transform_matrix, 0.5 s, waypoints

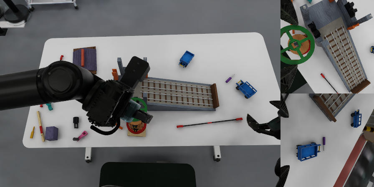R 419 -458 78, 76 18 -62, 45 -84 30, 95. L 350 38 239, 26 -18 -95, -53 -85 2, 83. Camera 146 -4 860, 39 4 -92, 2 -100 -4
right matrix: 0.467 0.449 0.762 0.419 0.507 -0.842 0.185 -0.458 0.724 0.300 -0.621 0.078; gripper: 0.095
left matrix: 0.806 -0.532 0.258 0.350 -0.501 -0.847 -0.181 0.038 0.314 0.016 -0.949 0.239; gripper: 0.083

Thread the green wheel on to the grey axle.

left matrix: 0.814 -0.524 0.251 0.352 -0.493 -0.851 -0.179 0.039 0.308 0.022 -0.951 0.226; gripper: 0.042
